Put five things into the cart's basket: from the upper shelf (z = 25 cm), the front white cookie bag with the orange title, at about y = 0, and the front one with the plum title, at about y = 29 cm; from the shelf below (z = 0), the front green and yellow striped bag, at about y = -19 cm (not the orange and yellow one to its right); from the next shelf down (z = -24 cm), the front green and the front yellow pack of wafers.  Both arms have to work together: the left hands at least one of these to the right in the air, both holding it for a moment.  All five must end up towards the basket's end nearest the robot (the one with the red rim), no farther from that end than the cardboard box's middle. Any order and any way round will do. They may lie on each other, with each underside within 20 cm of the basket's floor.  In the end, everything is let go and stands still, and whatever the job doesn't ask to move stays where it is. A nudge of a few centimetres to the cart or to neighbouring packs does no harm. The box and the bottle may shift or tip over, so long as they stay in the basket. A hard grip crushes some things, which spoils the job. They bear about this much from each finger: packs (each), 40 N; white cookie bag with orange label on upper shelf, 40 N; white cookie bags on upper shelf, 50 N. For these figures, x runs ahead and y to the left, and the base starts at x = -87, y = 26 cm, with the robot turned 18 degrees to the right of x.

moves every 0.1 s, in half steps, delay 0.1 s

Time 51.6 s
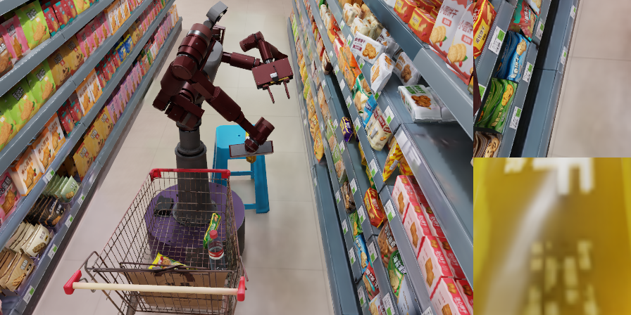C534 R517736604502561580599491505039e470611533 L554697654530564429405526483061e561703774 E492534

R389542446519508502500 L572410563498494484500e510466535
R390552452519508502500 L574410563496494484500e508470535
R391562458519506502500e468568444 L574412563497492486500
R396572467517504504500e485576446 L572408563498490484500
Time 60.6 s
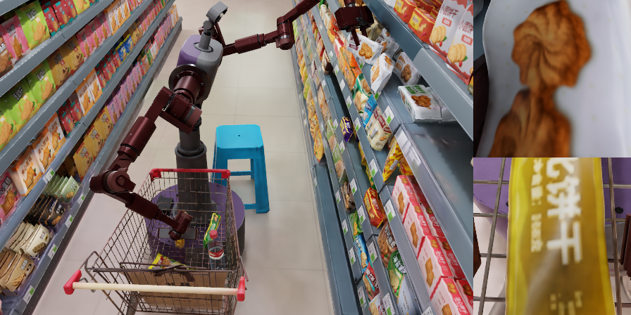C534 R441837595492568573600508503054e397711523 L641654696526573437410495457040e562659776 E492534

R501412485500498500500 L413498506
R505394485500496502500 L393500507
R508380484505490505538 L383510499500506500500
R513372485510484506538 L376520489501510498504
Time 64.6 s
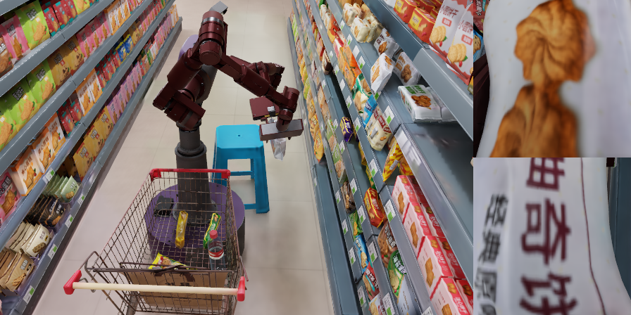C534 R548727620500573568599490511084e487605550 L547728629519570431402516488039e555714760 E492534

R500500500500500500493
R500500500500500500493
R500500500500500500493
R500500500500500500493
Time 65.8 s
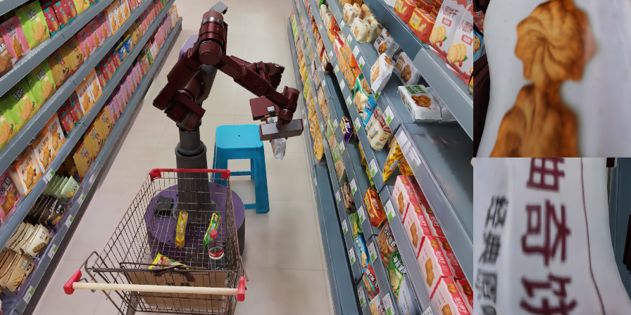C534 R548727620500573568599490511055e487605550 L547728629519570431402516488039e555713760 E492534

R500500500500500500493
R500500500500500500493
R500500500500500500493
R500500500500500500493
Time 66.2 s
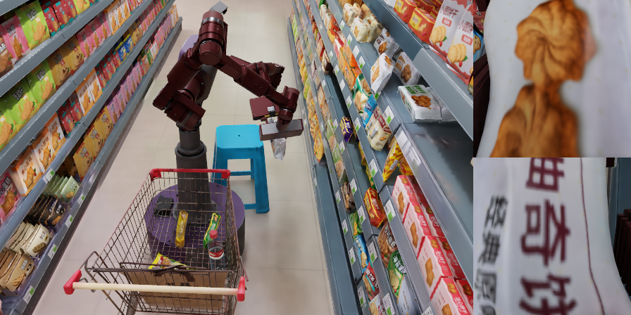C534 R548727620500573568599490511048e487605550 L547728629519570431402516488039e555713760 E492534

R500500500500500500493
R500500500500500500493
R500500500500500500493
R500500500500500500493
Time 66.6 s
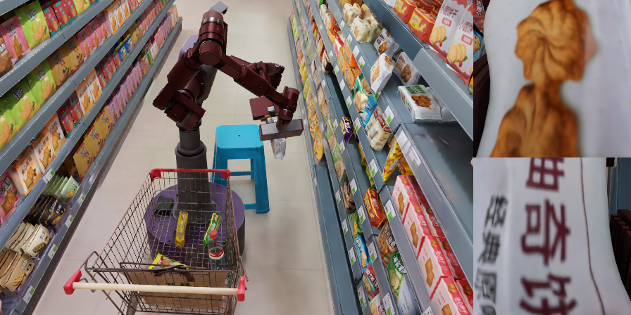C534 R548727620500573568599490511043e487605550 L547728629519570431402515488039e555713760 E492534

R500500500500500500495
R500500500500500500506
hold
hold
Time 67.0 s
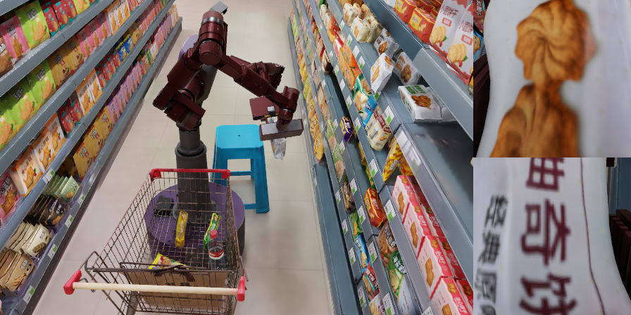C534 R548727620500573568599490511042e487605550 L547728629519570431402515488039e555713760 E492534

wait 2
R500500500500500500504 L500500500500500500533
L500498500500500500533
L500500500500500500514
hold
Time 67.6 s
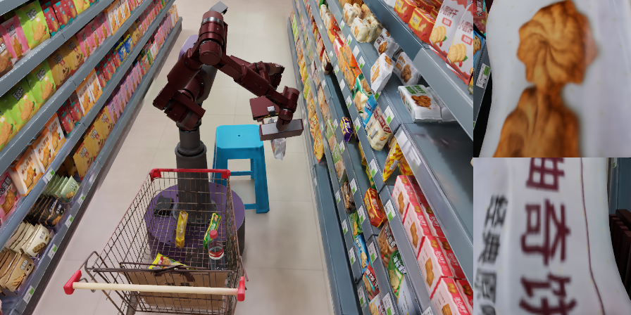C534 R548727620500573568599490511042e487605550 L547727629520570431402516488071e555713761 E492534

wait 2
L497486513
L494474526
R482504494501500504500 L497460540
R463506490502500508500 L499452549
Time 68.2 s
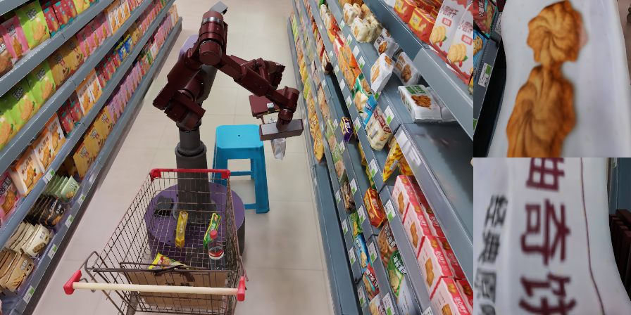C534 R548727620500573568599490511042e487605550 L546725631520569431402516488071e556712762 E492534

R443512485501498512500 L517452572499502502500
R431514479501496514500 L534456593e515490583
R407520473504494516500 L557476610499500502500e507510607
R392522470505496521500 L565494618499500504500
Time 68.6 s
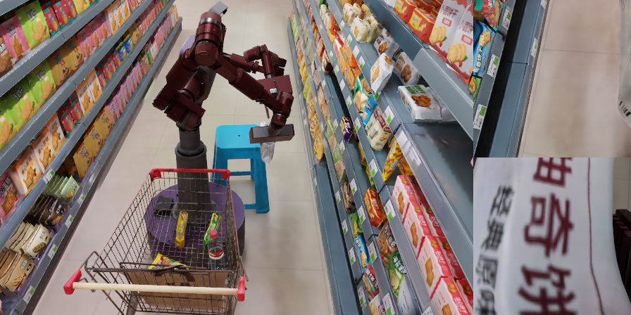C534 R536730617493573568599498513042e485605548 L549715646518569430402514489072e559710773 E492534

R381526465504494526500e494500493 L570512621499500506500
R374530462504494528500e505502497 L571520619497502505500
R371536461507494529500 L571526617497502507500e458552609
R373538460509494529500 L571528617497500507500e451548598
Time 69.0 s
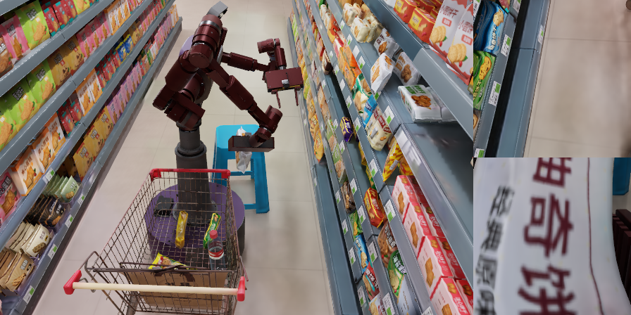C534 R509736609476567570597517518042e482607544 L565716673514569429401511492072e554717801 E492534

R375544460509494529500 L570532615497498507500
R377548457511494528500e548548470 L572536614497498507500
R383556456510496524500e556560466 L563532602497498505500
R387564457507500523500 L555530594
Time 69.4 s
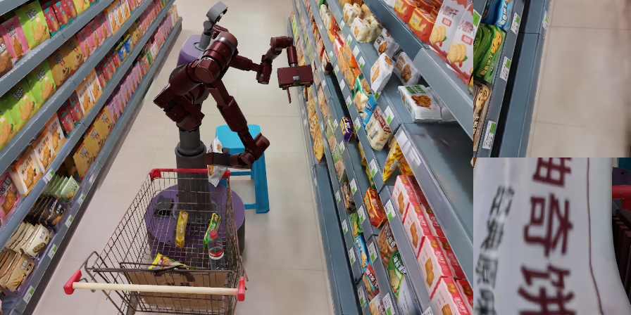C534 R483746600460555573591534524042e489616536 L579722697511568427401508492072e544725820 E492534

R391574458504504518500 L541524570499498502500e464522537
R394580459499506513500 L533518554e474518522
R397586465494510508500e513584450 L516510525
R400590468493514504500e503586450 L503502505
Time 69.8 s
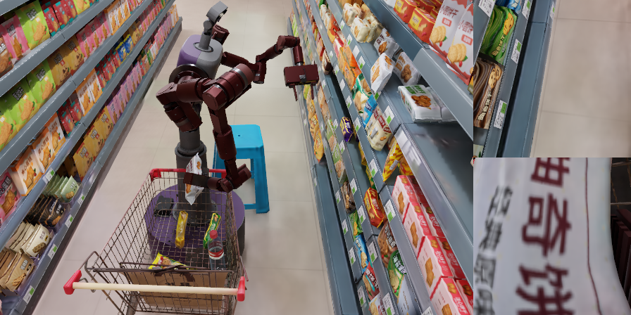C534 R463760592456550575588542523042e494631526 L587727710511567427401506491072e538728828 E492534

R403596473488514503500
R405600479488514501500
R413606488487514499500
R419610496487514499500
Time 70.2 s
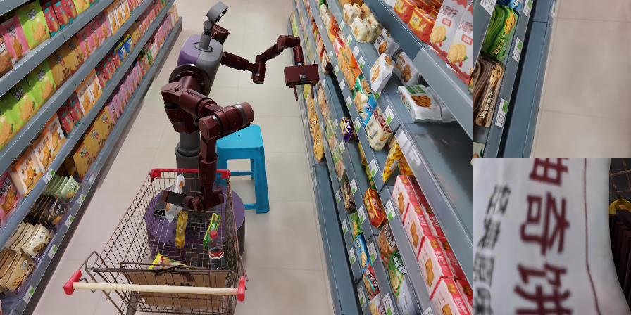C534 R443780586463555575589544512042e492650515 L587727711511567427401506490072e537728828 E492534

R430616508491510498500
R436620515494508499500e477638481
R451614520496506501500e498636499
R462606521
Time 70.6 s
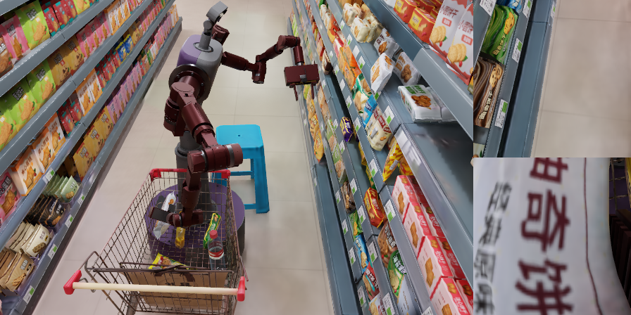C534 R428809587470562573591542501042e482678507 L587727711511567427401506491072e537728828 E492534

R476594520
R480582519
R489568513
R492554510
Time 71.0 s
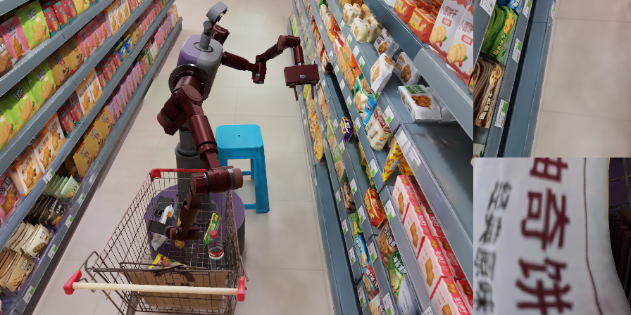C534 R424828590471562573591543500042e483699509 L587727711511567427401506491072e538728828 E492534

R496528507500500500530
R497506503500500500530
R500500500500500500513
hold
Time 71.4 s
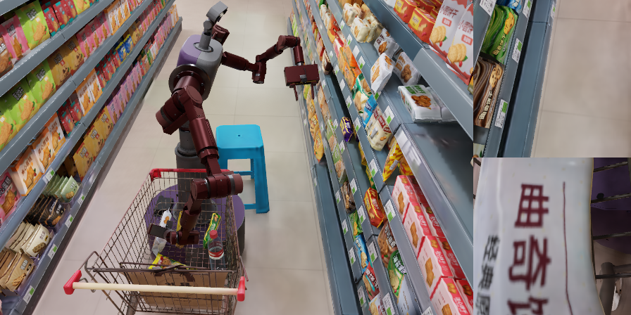C534 R424833592470561573590543501071e483706511 L587727711511567427401506491072e538728828 E492534

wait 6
R500482498
R501464496
R504446493
R508434492
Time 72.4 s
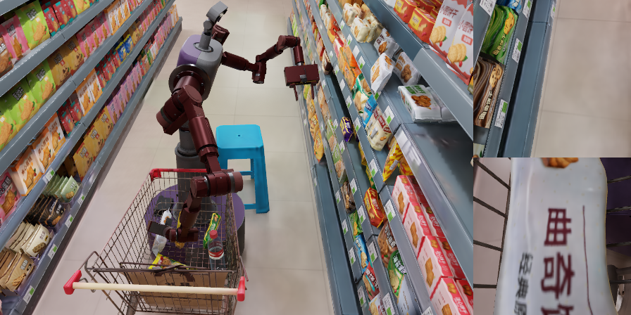C534 R423829592470561574590543501071e483703510 L587727711511567427401506491072e538728828 E492534

R520414489
R530398489502500500500
R550388494505500497494
R564384499507500496494
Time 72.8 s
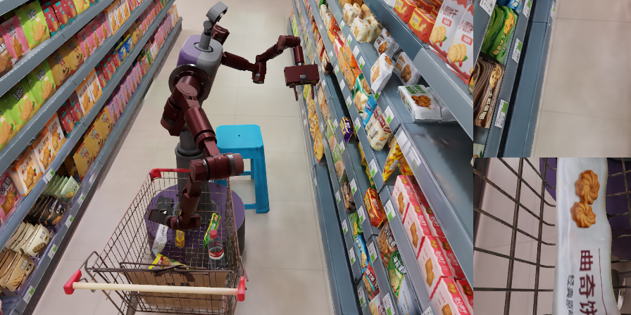C534 R427808590470560574590544501070e484681507 L587727711511567427401506491072e538728828 E492534

R578390506509500494494e534382523
R585396511511500493495e543390535
R592400515511502495500
R593402519511500493500
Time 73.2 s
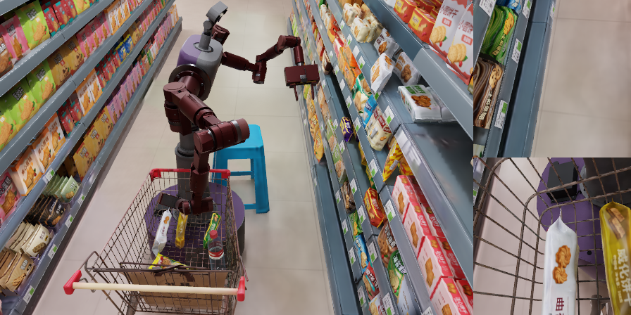C534 R440787591472556578591541503063e488659510 L588727710511567427401506491072e538728828 E492534

R595404520510500491500
R597406520510500491500
R597408520508502492500e518408559
R599410519508502490500e515412564
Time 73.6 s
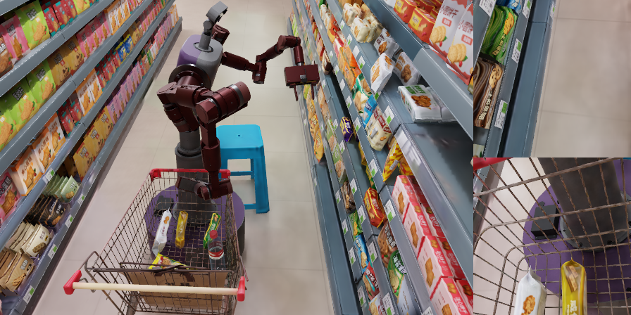C534 R463764596476550583593536505063e490636521 L588727710511567427401506491072e538728828 E492534

R601412517508502490500
R601412517505502488500
R602412515503504485500
R604412514502504483500
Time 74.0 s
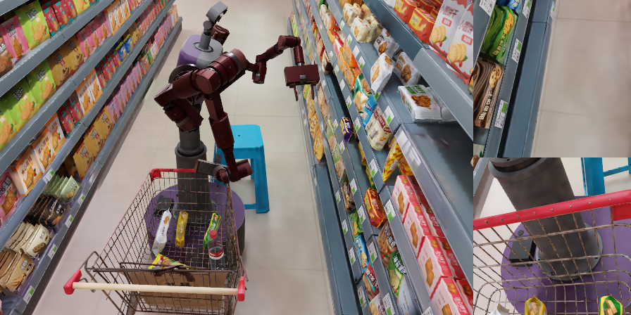C534 R484745600482547586596529504063e489619533 L588727710511567427401506491072e538728828 E492534

R604412512500504482500e465430562
R603412510498506482500e466436564
R603414508497508480500
R602414506497506478500
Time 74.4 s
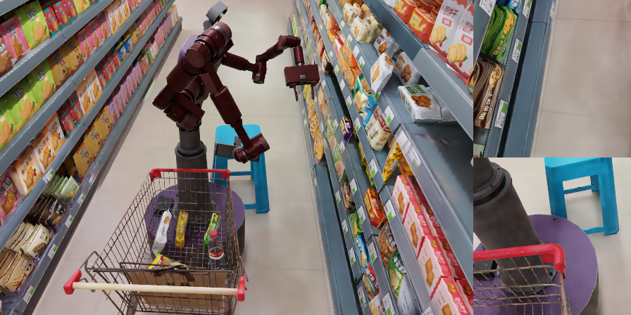C534 R503729602490549587598518501063e482606544 L588727710511567427401506491072e538728828 E492534

R603412508495508479500
R603410508495508479500
R603410508495508479500
R601410509495508479500
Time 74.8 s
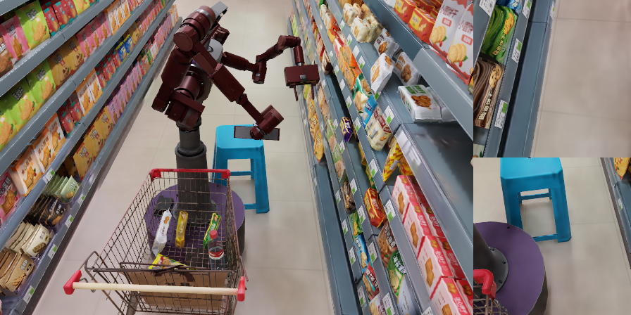C534 R525711604503552586600503494063e472597553 L588727710511567427401506491072e538728828 E492534

R599408511495510479500
R597406512495510479500
R595404512497510478500
R594404515497510478500
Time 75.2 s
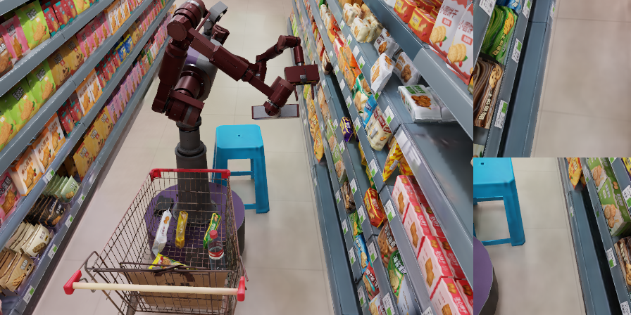C534 R548689606519553583598486487063e466592562 L588727710511567427401506491072e538728828 E492534

R594404515495512479500
R593404513495514479500
R593402513497514478500
R593402513497514480500
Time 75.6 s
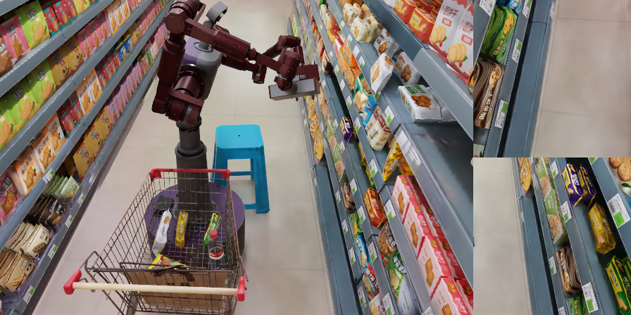C534 R569668609535551579593470478063e463589569 L588727710511567427401506491072e538728828 E492534

R593402511495514481500
R591402511495516479500
R591402511495516479500
R591404511495516479500
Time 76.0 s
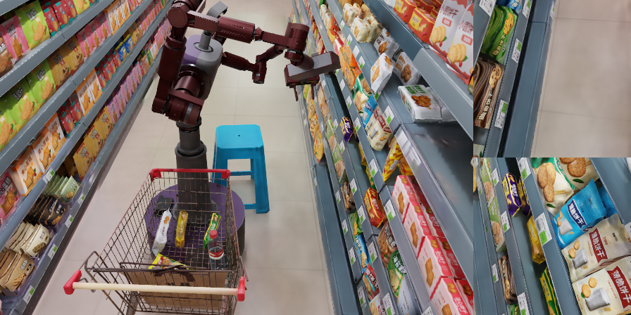C534 R588647611551547572584456469063e464587576 L588727710511567427401506491072e538728828 E492534

R582414509495516481500
R574424507496514482500
R557442507497510486500
R542456504498508490500
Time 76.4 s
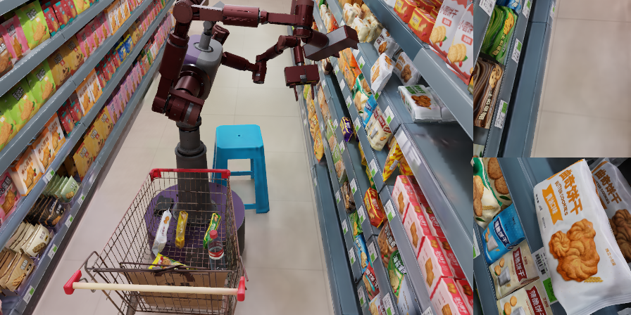C534 R605629612565540564573443462063e467587583 L588727710511567427401506491072e538728828 E492534

R521478503
R504494501
hold
hold
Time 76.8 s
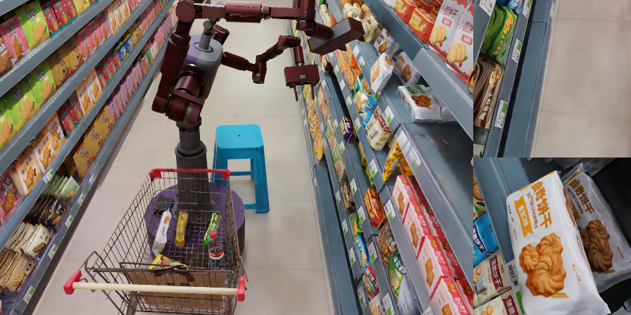C534 R609624613568538562570441460063e469587585 L588727710511567427401506491072e538728828 E492534

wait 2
R518516506508498508529
R535532510517496519529
R557550513525496527511
R570558516530494532500
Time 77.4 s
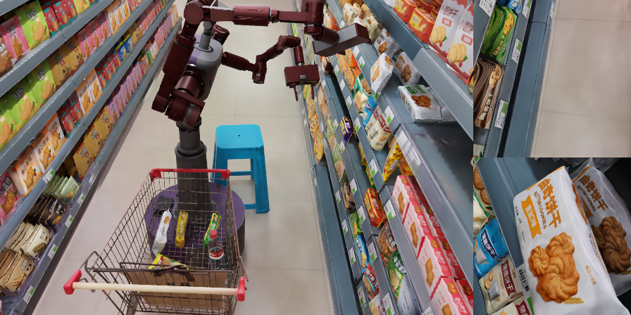C534 R614629615563540566576451457092e477589583 L588727710511567427401506491072e538728828 E492534

R573562520531494534500
R575558519531494534500
R571534520528494530500
R567516521525494529500
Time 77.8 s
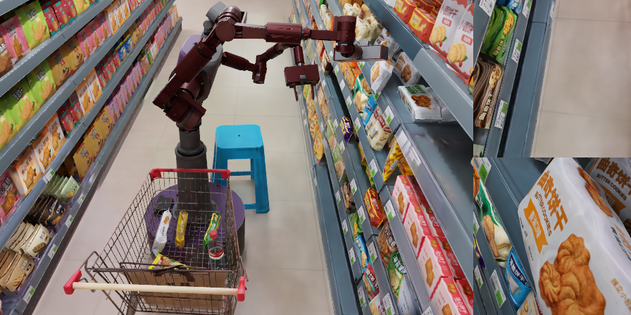C534 R629639619551537578586481453092e501601578 L588727710511567427401506491072e538728828 E492534

R560520517509498522500
R554534510494500518500
R539540507487500513500
R525542502482498510500
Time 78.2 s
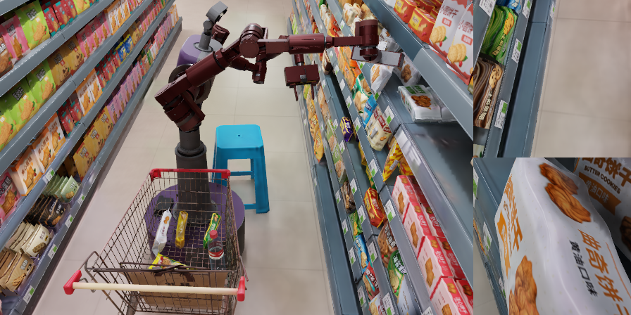C534 R641643621544540580588498453092e518613579 L588727710511567427401506491072e538728828 E492534

R513534501482500510500
R506530501481500509500
R504526501483500508495
R504524499485500508495
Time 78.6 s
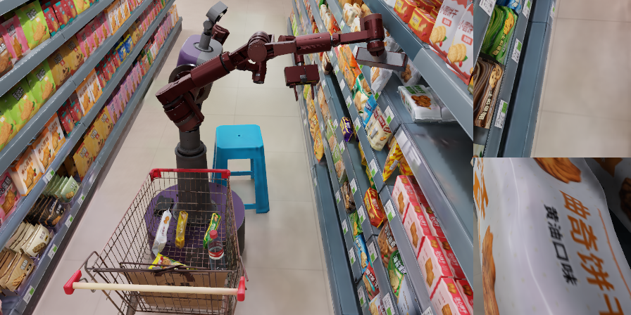C534 R643650622541553574588498453091e523619583 L587727710511567427401506491072e538728828 E492534

R502514500493500504493
R500506500498500500493
R500500500500500500493
R500500500500500500493
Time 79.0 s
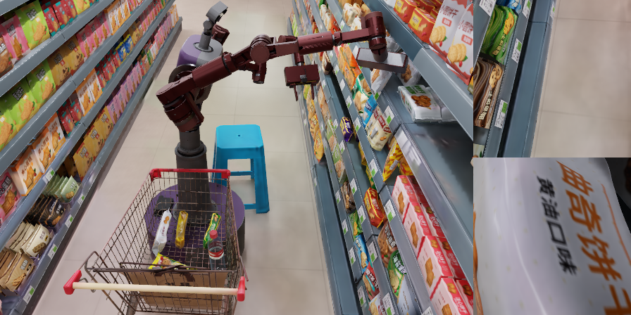C534 R644652622539558572588498453083e525620584 L587727710511567427401506491072e538728828 E492534

R500500500500500500493
R500500500500500500493
R500502500500500500493
R500500500500500500493
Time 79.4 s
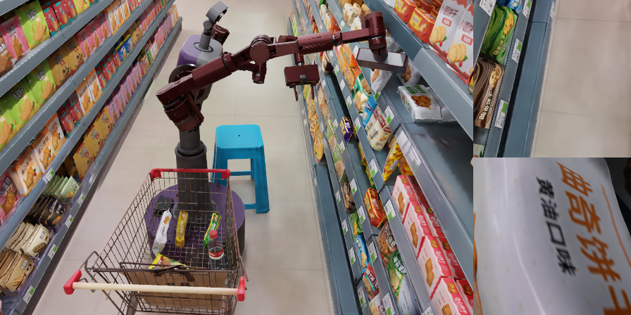C534 R644652622539558572588498453072e525620584 L587727710511567427401506491072e538728828 E492534

R500500500500500500493
R500500500500500500493
R500500500500500500493
R500500500500500500493
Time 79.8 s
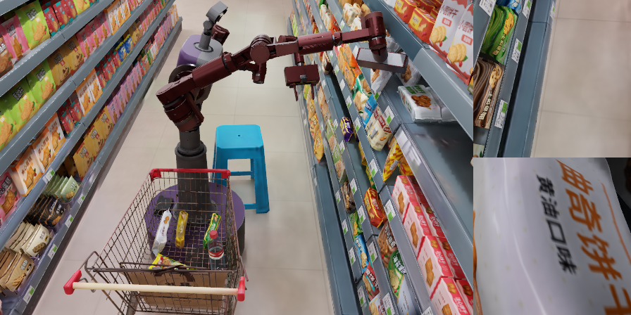C534 R644653622539558572588498453062e525620584 L587727710511567427401506491072e538728828 E492534

R500500500500500500493
R500500500500500500493
R500500500500500500493
R500500500500500500493
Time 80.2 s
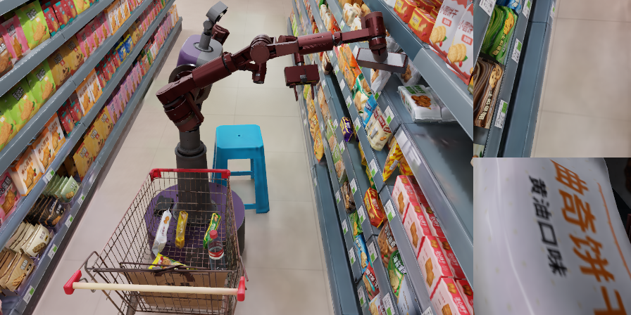C534 R644653622539558572588498453055e525620584 L587727710511567427401506491072e538728828 E492534

R500500500500500500493
R500500500500500500493
R500500500500500500493
R500500500500500500493
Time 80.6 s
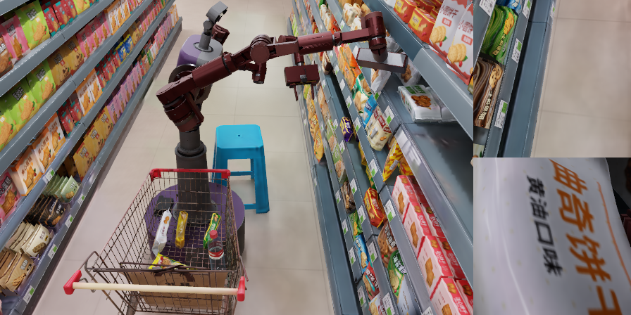C534 R644652622539558572588498453049e525620584 L587727710511567427401506491072e538728828 E492534

R500500500500500500493
R500500500500500500495
R500500500500500500495
R500500500500500500506
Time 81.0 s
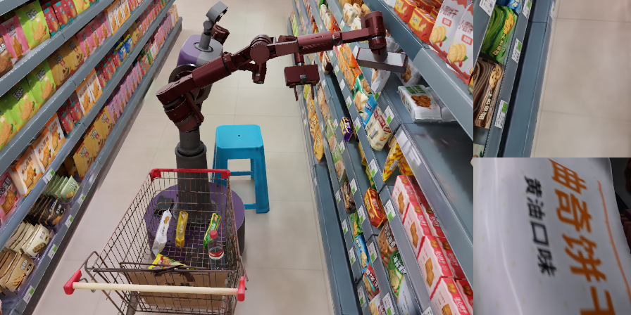C534 R644652622539558572588498453047e525620584 L587727710511567427401506491072e538728828 E492534

R484494502499500506504
R467486502501500512500
R447488502501500512500
R433490504500500508504
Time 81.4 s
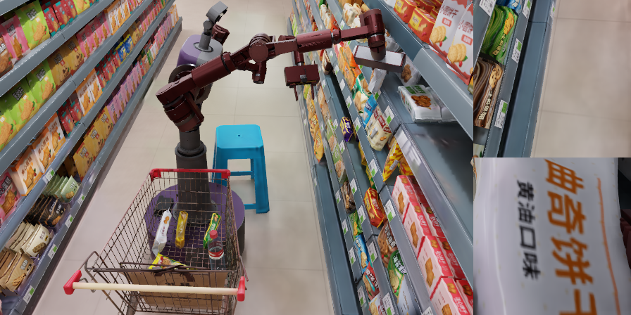C534 R639652622536560571588503453044e522617585 L587727710511567427401506491072e538728828 E492534

R409488505
R390490506500500502504
R374496499502498501500
R367504493504498501504
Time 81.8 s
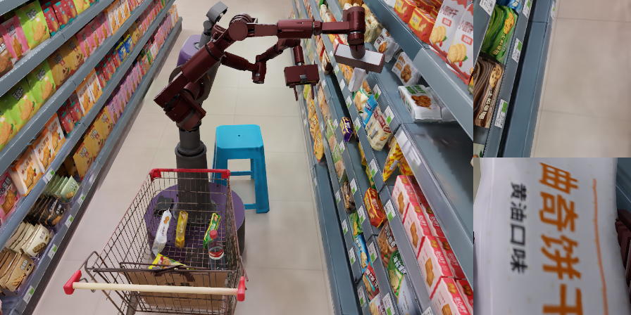C534 R619652622533562571588506454041e506602587 L587727711511567427401506491072e538728828 E492534

R372524479507496504500
R379536465510494506500
R383550458510496506504
R387558455508498506500e427484445
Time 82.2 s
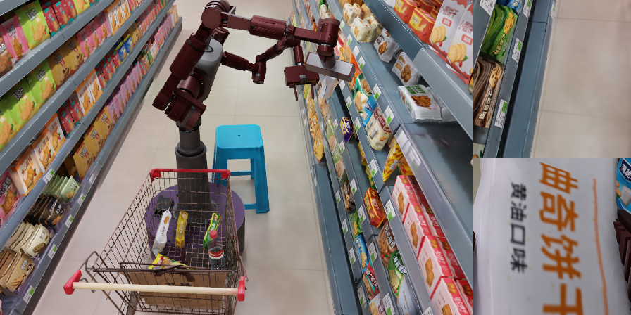C534 R595657618529560575590510457040e488592585 L587727711511567427401506491072e537728828 E492534

R390556454505498503500e427488443
R392558453504498501500
R392562454
R392564454504500501500
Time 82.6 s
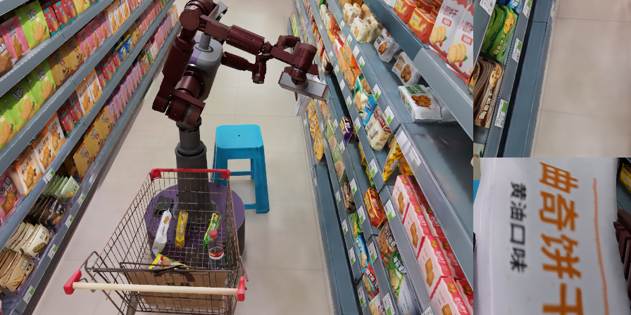C534 R569672608525557578590515460040e472589574 L587727711511567427401506491072e537728828 E492534

R393566455
R393568455504500501500
R395568457
R396570459504500499500
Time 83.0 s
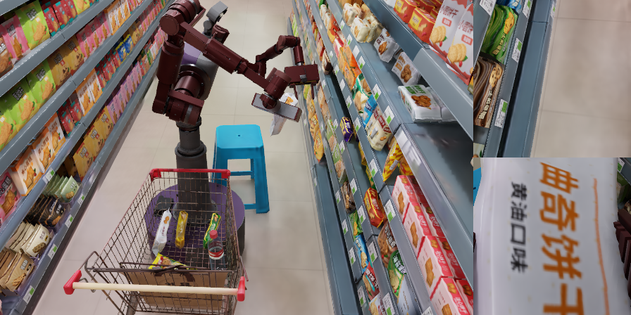C534 R546687598525556579591516461040e459590564 L587727711511567427401506491072e537728828 E492534

R396574461506500499500
R399576462508502498500
R400580466508500498500
R400584470508500498500
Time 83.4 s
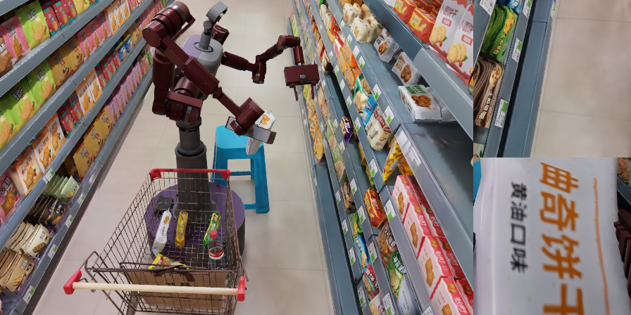C534 R524703590525552581591515462040e450595551 L587727711511567427401506491072e537728828 E492534

R403588474512500497500
R405590479513498495500
R408596485515498494500
R411600490516498496500e498590406
